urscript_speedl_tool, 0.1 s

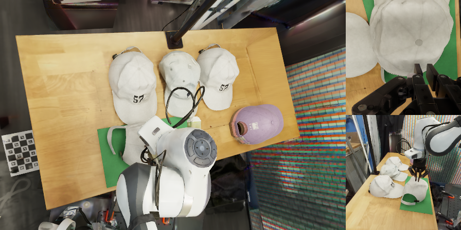R 207 719 -13, 0 100 -2, -1 -2 -100, 11. Camera 886, 37 92 13, 93 -38 0

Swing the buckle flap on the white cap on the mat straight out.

speedl(in_tool([-0.133, -0.001, 0.052, 0.00, 0.00, 0.00]), a=5)
rq_move(255)
